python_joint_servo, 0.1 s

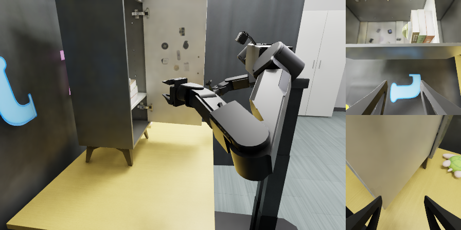R joints 49 51 -33 -100 -46 41 4, 250 -429 284, 78 46 -42, 52 -86 1, 64. L joints 37 -57 -50 133 -25 -11 -25, 395 123 493, 79 -61 1, 1 0 -100, 49. Camera 242 985 698, 13 -93 -34, -99 -14 0
right.servo_j([0.859, 0.887, -0.585, -1.750, -0.802, 0.717, 0.061])
right.gripper.move(0.064)
left.servo_j([0.651, -1.003, -0.873, 2.314, -0.428, -0.199, -0.441])
left.gripper.move(0.049)

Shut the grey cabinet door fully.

right.servo_j([0.734, 0.964, -0.471, -1.661, -0.825, 0.713, 0.063])
left.gripper.move(0.050)
